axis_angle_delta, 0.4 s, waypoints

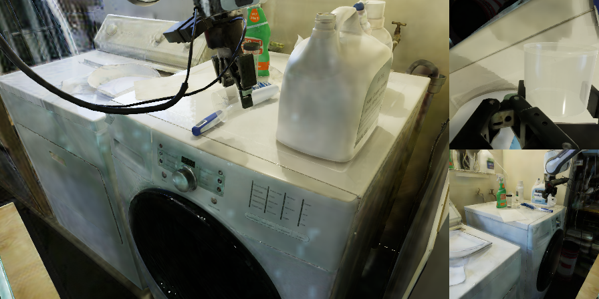R 574 -169 80, 3 -27 -96, 29 92 -25, 63. Camera 164 -586 347, 55 63 -55, 74 -67 -3

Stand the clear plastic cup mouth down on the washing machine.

position: -0.6 4.8 1.1; rotation: -0.17 -0.98 0.07 15.8; gripper: 6.2
